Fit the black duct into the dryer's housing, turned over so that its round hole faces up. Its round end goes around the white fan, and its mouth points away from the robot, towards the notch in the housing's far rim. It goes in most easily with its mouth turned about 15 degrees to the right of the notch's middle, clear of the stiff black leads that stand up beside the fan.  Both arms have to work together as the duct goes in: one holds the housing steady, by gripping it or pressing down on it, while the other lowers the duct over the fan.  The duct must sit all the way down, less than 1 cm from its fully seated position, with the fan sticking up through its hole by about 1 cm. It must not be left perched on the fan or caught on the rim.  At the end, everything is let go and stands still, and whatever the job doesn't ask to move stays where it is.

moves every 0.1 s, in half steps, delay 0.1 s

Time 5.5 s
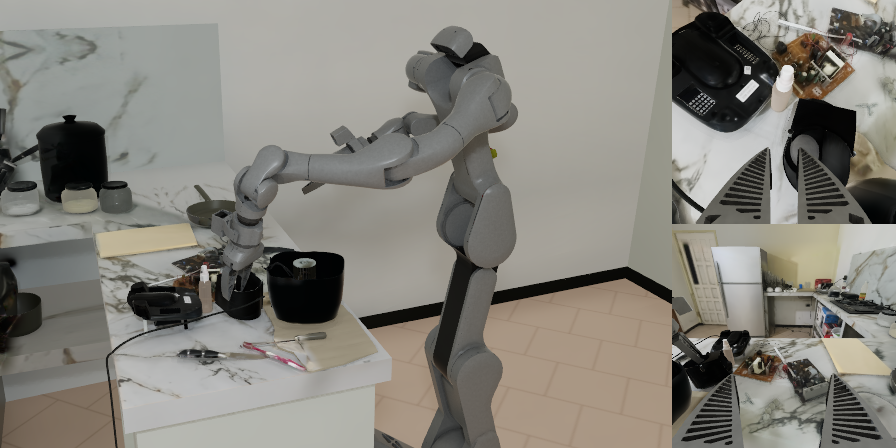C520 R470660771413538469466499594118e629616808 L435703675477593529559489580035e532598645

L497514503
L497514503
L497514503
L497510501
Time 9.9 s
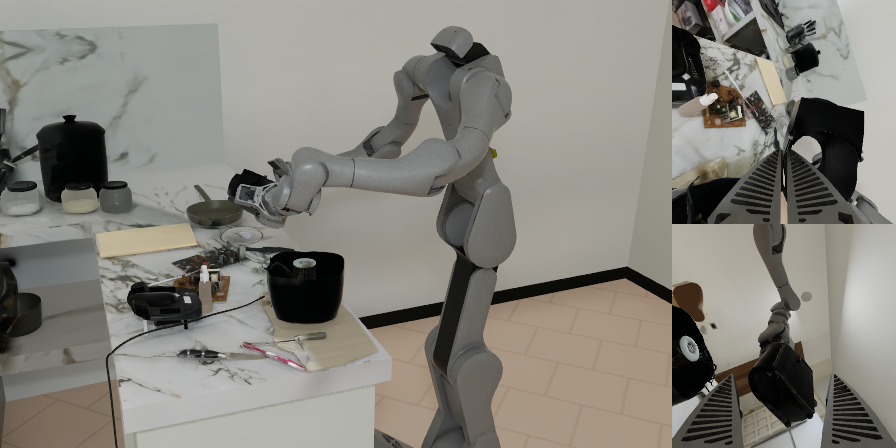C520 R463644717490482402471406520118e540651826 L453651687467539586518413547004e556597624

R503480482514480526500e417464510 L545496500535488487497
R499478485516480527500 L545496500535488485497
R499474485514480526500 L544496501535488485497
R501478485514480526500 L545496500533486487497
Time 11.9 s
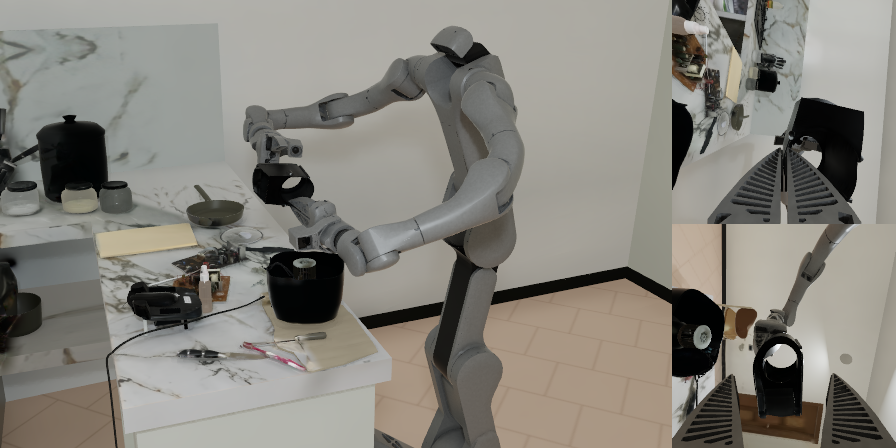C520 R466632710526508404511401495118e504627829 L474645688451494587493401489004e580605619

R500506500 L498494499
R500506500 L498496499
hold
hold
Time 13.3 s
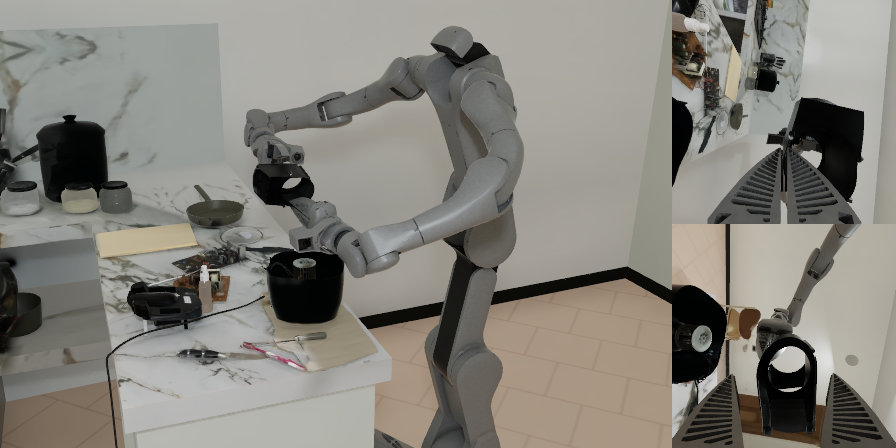C520 R467636702526510404511401492118e503626828 L474645688451493587493401488004e579604618

R500484489e493486506
R500484489e494484511 L504506501
R493480491 L502504501
R498482489
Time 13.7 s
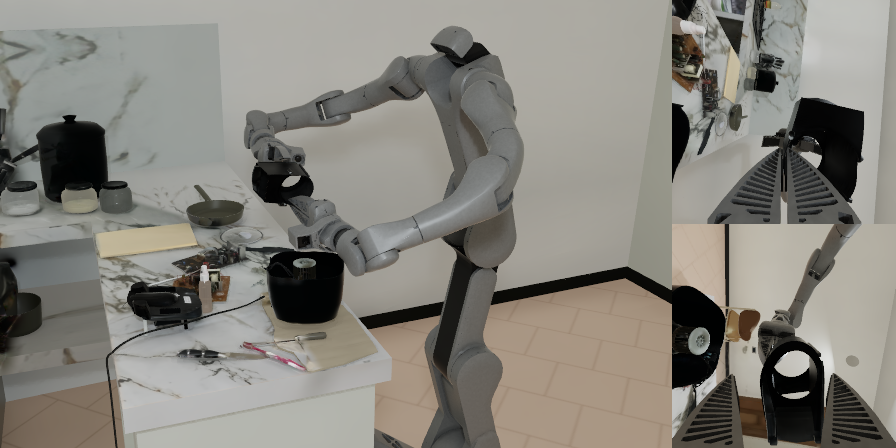C520 R468636700527510404511401492118e502625828 L473644688451493587493401489004e579603618

R502484488
R502486488 Le490488498
R501486492499500497460 Le492488499
R500486496499500497460e495490507 L495492496
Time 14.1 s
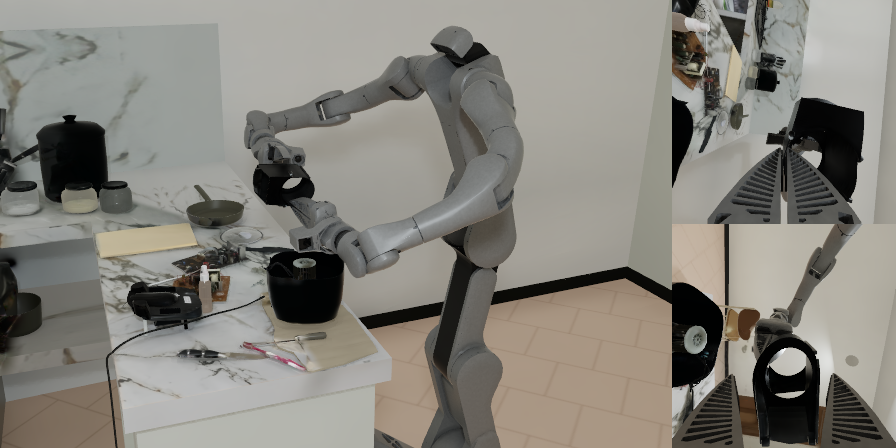C520 R468636698527510404511401493109e501625828 L474645688451494587493401489004e578603618

R499484497496502499460e497490507
R499496502500500500460
R499498502500500500460
R500498500500500500460
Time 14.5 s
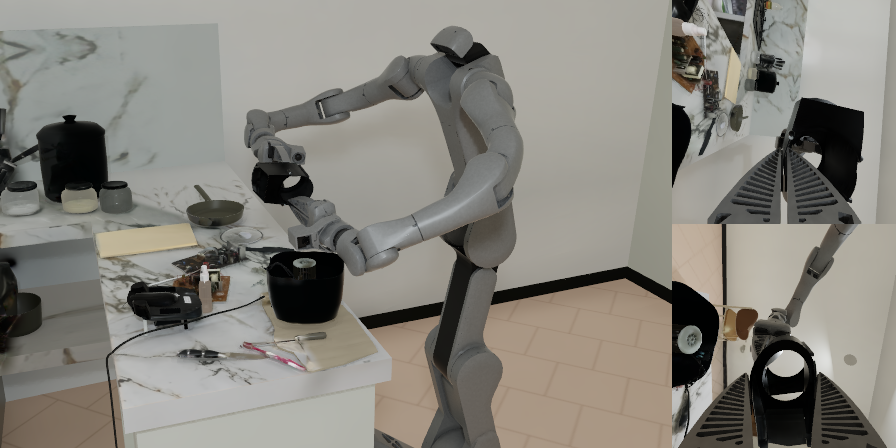C520 R468634697527509404510401493086e501624829 L473645688450494587493401489004e578602618

L502500501500500500523
L502498501500500500523
R498496499 L502500501500500500517
R498496499 L501506498
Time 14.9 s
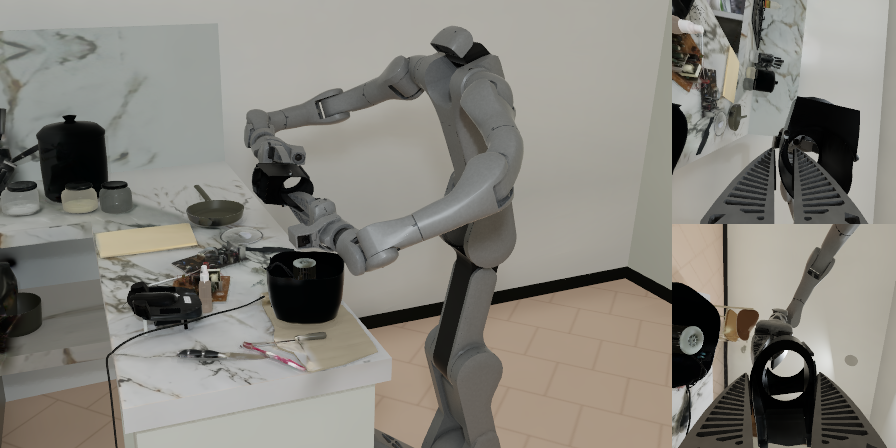C520 R468635697527510404510401493086e501623828 L473644688451493587494401488023e578602618

R498496499 L500506500
R498496499 L500504500
L500504500
L500504500
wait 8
L515502476
R502498501 L529504451
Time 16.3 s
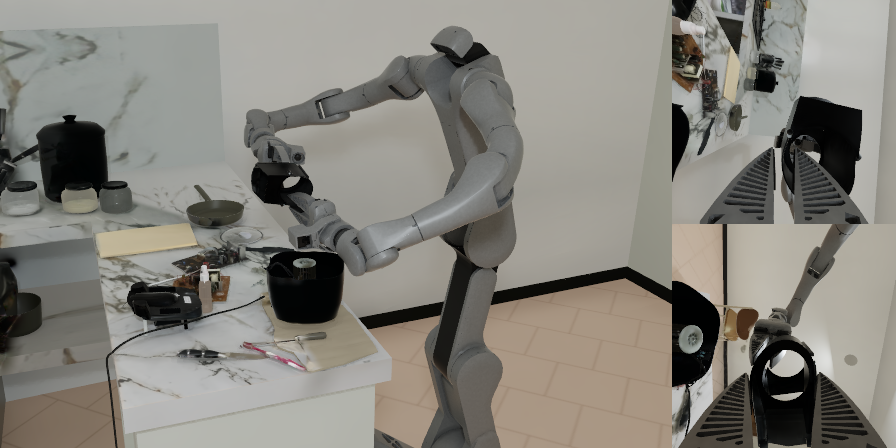C520 R468634697526509404511401493086e501623829 L474645687451494587494401489024e578601618

R499500502503500499490 L534506436497500501500
R497502501505502498490 L535510434495498502500
R497504501506502500490 L529508438493496502500
R492508499517504500490e492468521 L519520449482496504500
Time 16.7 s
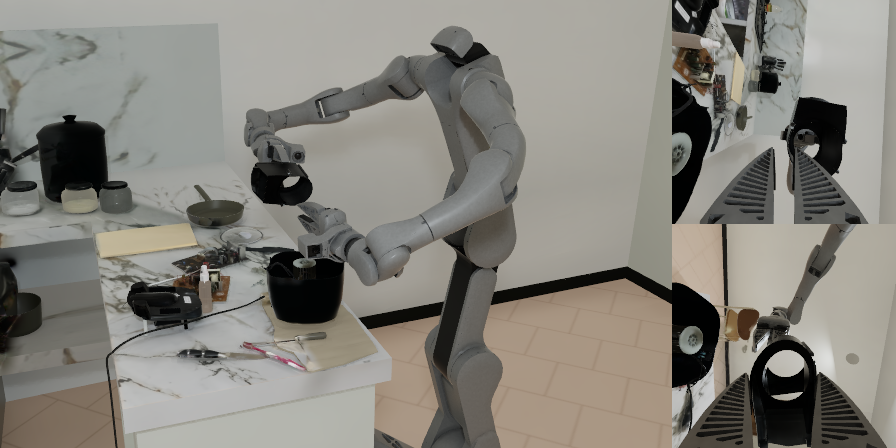C520 R468634697526511404509401491086e500622829 L480647676450496587495400493024e580599617

R488512498526506499490e487456523 L510528457469494508500
R479508494532510501490 L499528463462494509500
R482510491532510501490 L497528467461494507500
R487514489532508501490 L495522475461496507506
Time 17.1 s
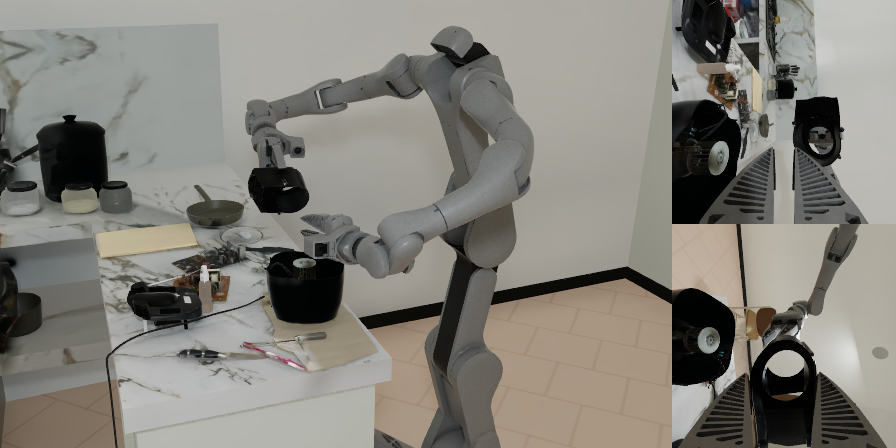C520 R466637696522528406506404473086e498616832 L482654668447513584499401515024e587593615

R488514487532508499490 L493518478463496508506
R488512485532508499490 L492516480464494506500
R490510486532508499490 L492516482464494506500
R493508485532508499490 L495516485463496508500
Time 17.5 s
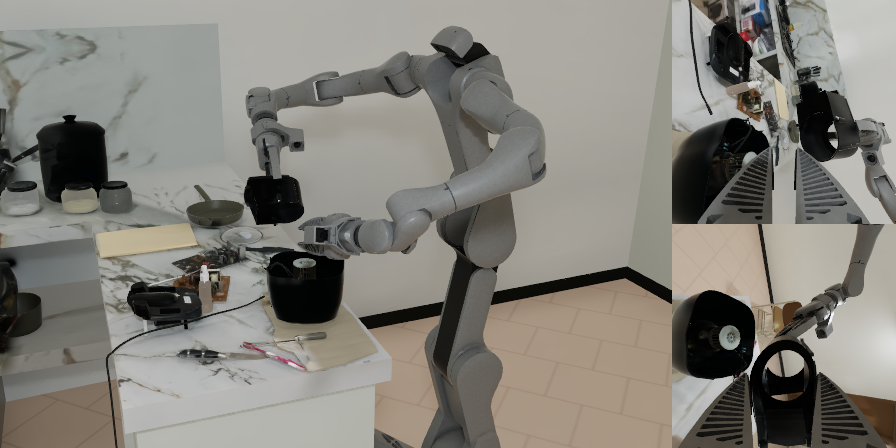C520 R464642694517548414502413451086e495610831 L480659663444533576502409542029e594586615

R495508483533510497490 L496514488463496508500
R498506482533510497490 L500520489464494506500
R500506483533510497490 L518550496462492499500e563514519
R504504484533510497490 L530564500458492497500e571516520
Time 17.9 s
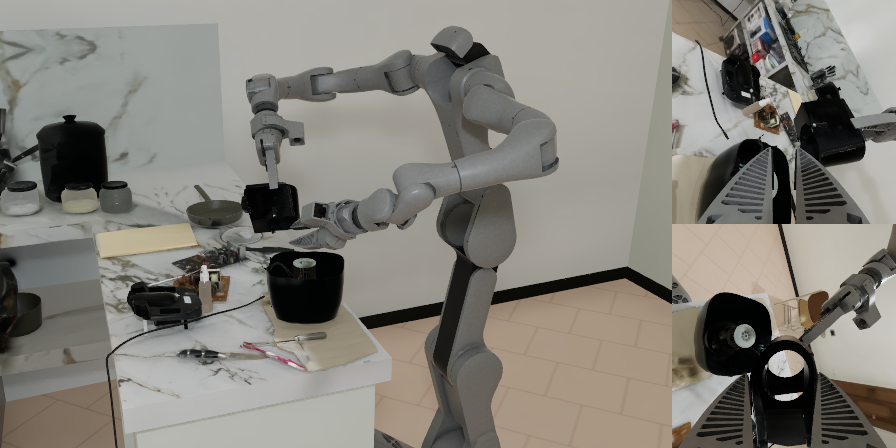C520 R463645692513567427495427432086e489606824 L475657659438545564508422562029e602582616

R506504485533510497490 L532566499454490498500e578528520
R510504485532510499490 L537566497451488499500e589556520
R512506485532510499490 L540564496451488501500e590574523
R516506487532510499490 L545558500455488500500e581578524
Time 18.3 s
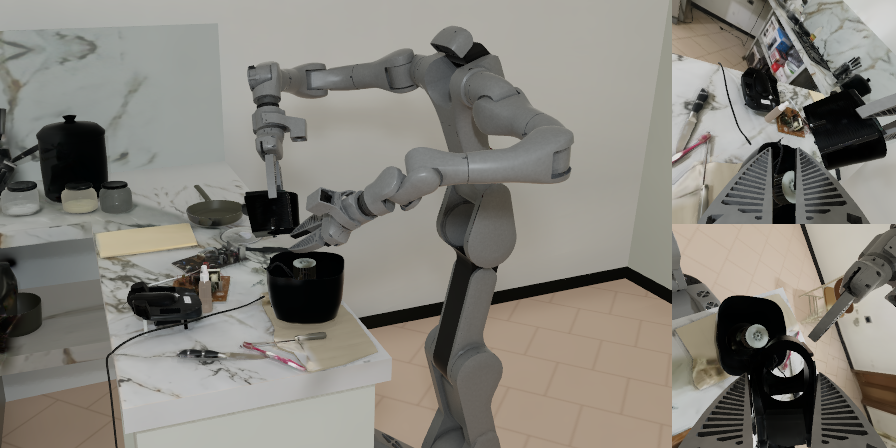C520 R464647690510583445488446417086e482600812 L476662656433559545506444582029e612587619

R516506487534512500490e471436428 L540546513466490500500
R520506486534512500490e476422427 L529526513468492505500
R516492485531514503490 L522516508466492506500
R526496482528514504490 L526522512466490505500
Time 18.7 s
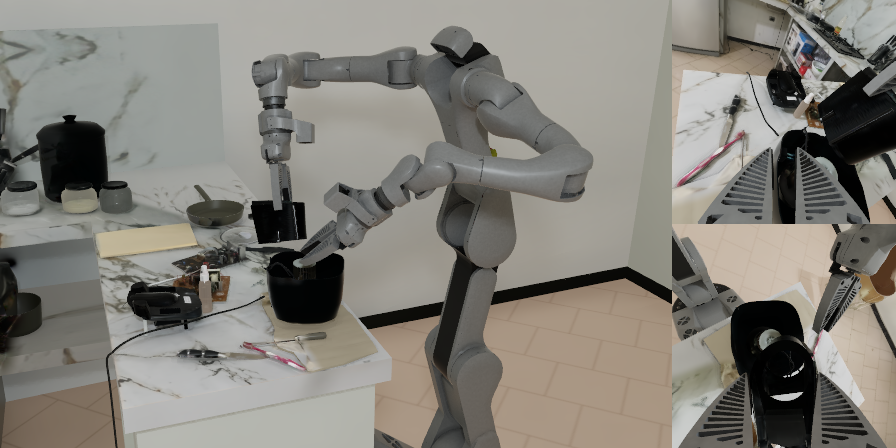C520 R468651689507594466479468408086e478590798 L482670655429567521500470595029e624599623

R530502483526512503490e498414425 L523522513471492504500e522530515
R520496486518506503490e502430443 L520518516482496502500e513524511
R511490487511504504490 L513506511486496503500
R516498491511506504490 L512504509488496504500
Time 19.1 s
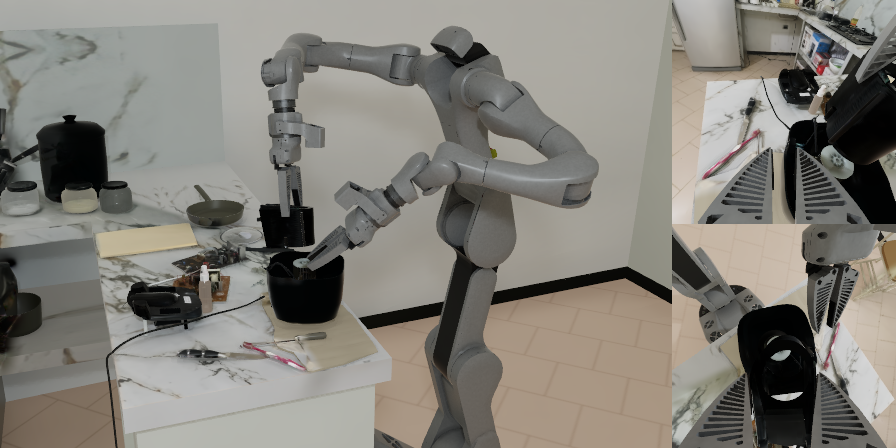C520 R473652686505598481473483405086e477576786 L486673656426567504495488599029e628603626

R520506497512506502490 L511504510490498503500
R518506498508504501490e508458473 L509506510491498501500
R511504498506502500490e507454481 L508504507494498500500
R503494493506502502490 L504500506496498500500
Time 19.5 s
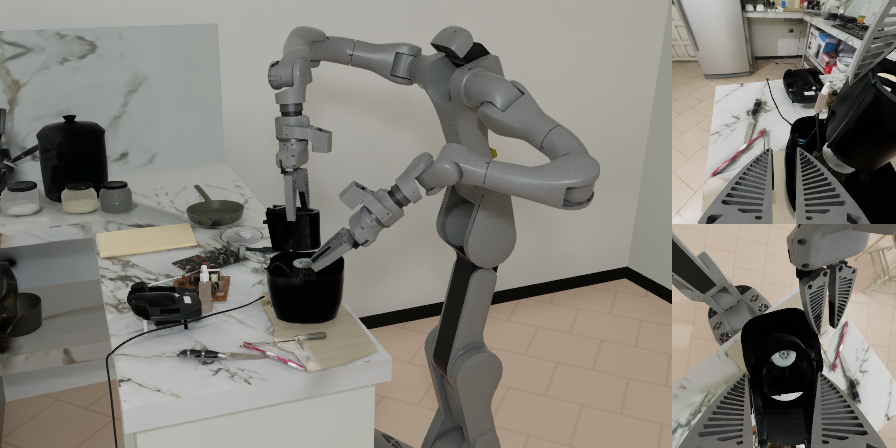C520 R477654686504599488469489405086e478571780 L488674657425566497492495600029e629605627

R507496494 L504500506495498502500
R511502500506502500490e509468482 L504500506493500502500
R512504502506502500490e511460481 L506504507494500500500
R502494494 L502502505
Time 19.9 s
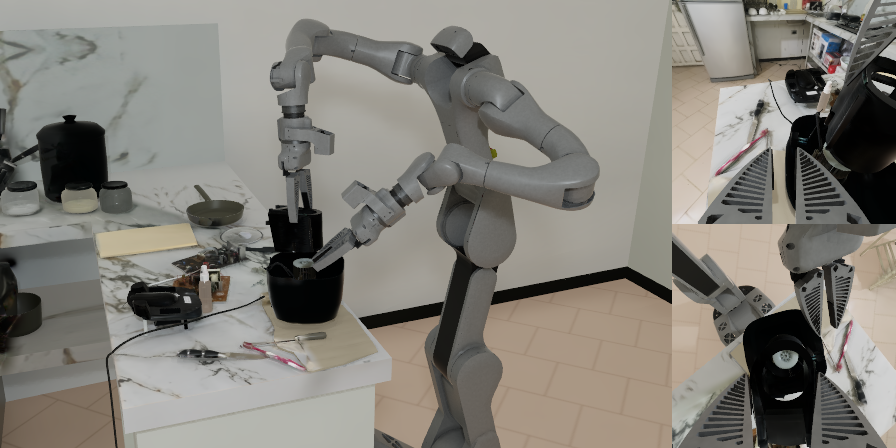C520 R479654685504600491467493406086e480566777 L489675657425566494491499600029e629605627

R500496496 L500498504
L499496502
hold
hold
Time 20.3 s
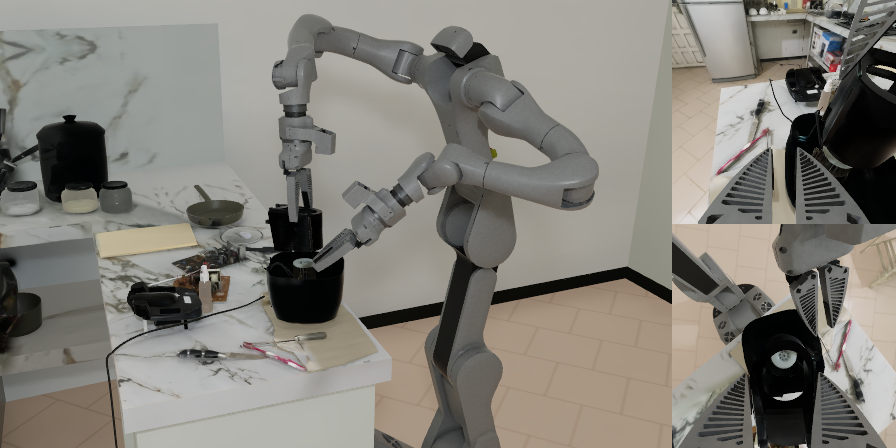C520 R479653685503600492468493406086e480563775 L489675658425566493491501600029e628605626

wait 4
R498506499504500500490 L490518503
R497512497507502498490 L480534503
R501510498 L480520497
R503510499e510474485 L481512493
R500510500505500498490e513466483 L486520497
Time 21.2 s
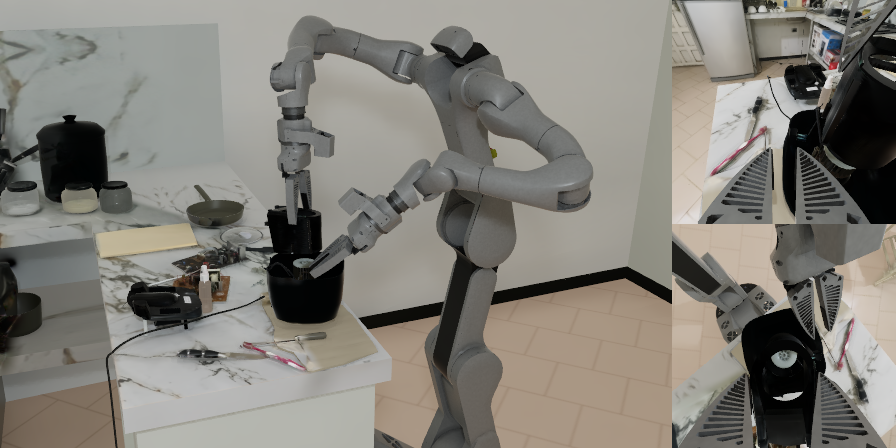C520 R479655685504600495467496406086e481564772 L487680658425566493491500600029e625606625

R493498491 L486520497e495518502
R496498492 L489514496e499518504
R500502500 L493514497
R500502500e510474489 L496510499
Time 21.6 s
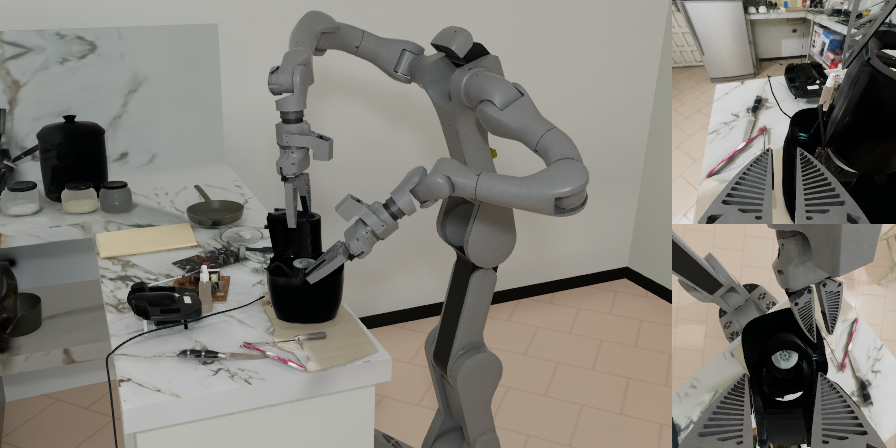C520 R478656684504600496467498406086e483560769 L485684658425566493491500600029e623609625

R500504500503500499490e515470482 L496508499
R496496492504498501490 L496510499
R498500493 L496510499
R501506498503500499490 L494510498
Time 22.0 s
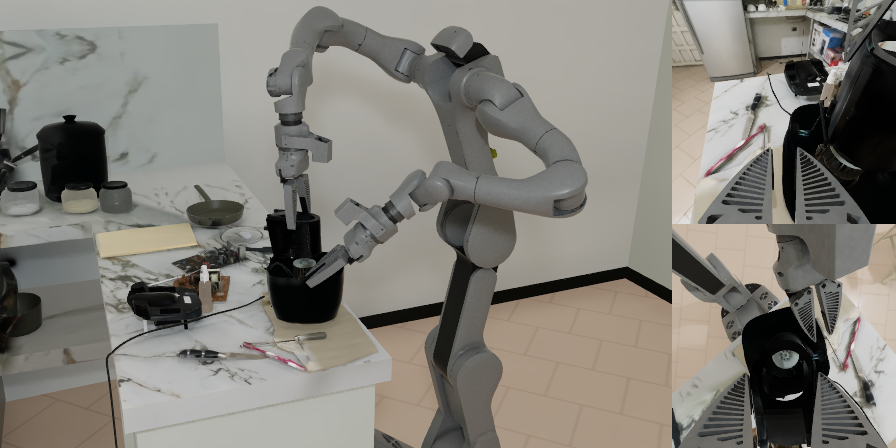C520 R478657684505600498467500406086e485557767 L484686658425566493491501600029e622610625

R500508500503500497490e511490483 L494510498
R502508501e513482483 L496506499
R498496493 L496500499501500503471
R500496496 L498500499501500503471
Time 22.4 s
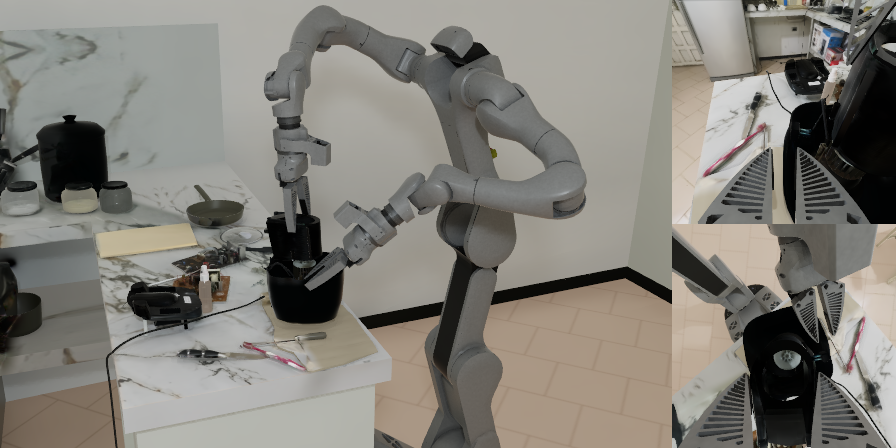C520 R478658684506600500467502406086e486555765 L484687658425566493491501600020e622610626

L501502498500500500489
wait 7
R500504500
R498508499
R497510501
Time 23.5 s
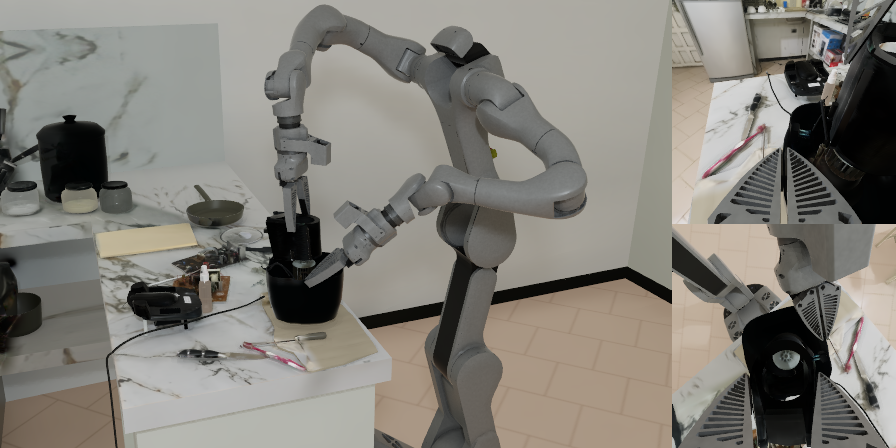C520 R478658683506600500467502406086e486555765 L483687658424565493491500600004e622610626

R496514500e507492492
R496514500e508490490
R497502497
R499504497
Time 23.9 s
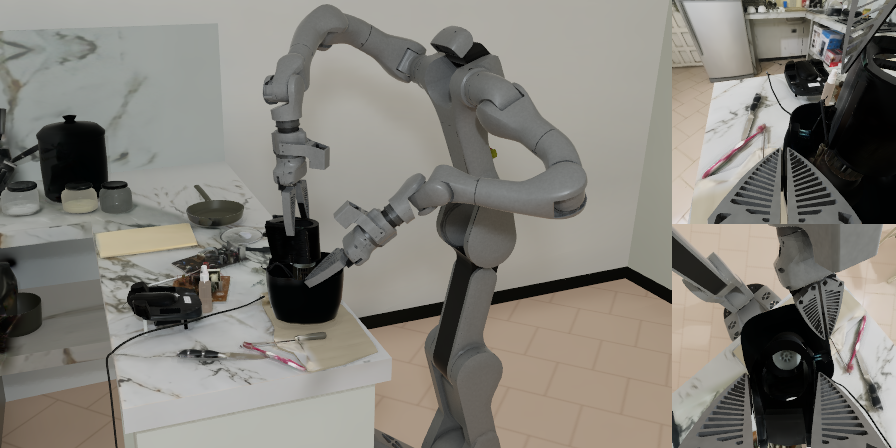C520 R477661684506600500467502406086e487554764 L483687658424565493491500600004e622610626

R500510500
R500512500
R502514501e507494492
R501516503e508492490
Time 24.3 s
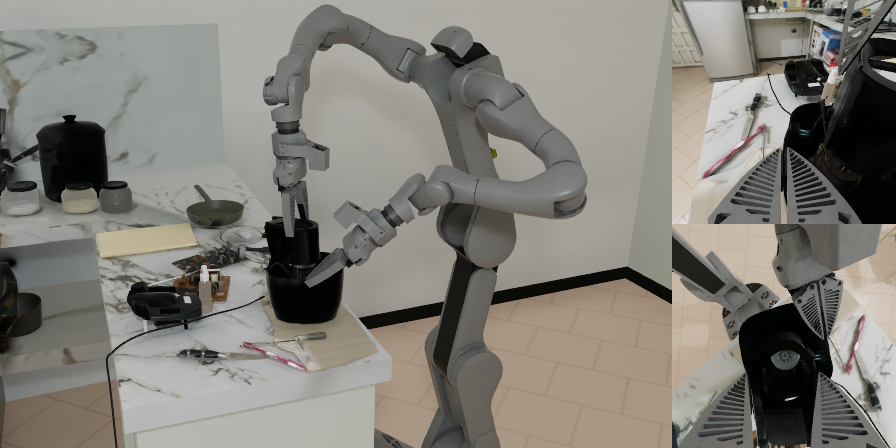C520 R477662684506600500467502406086e487554763 L483687658424565493491500600004e622610626

R499510497
R499508497
R500510500
R504514501503500499490
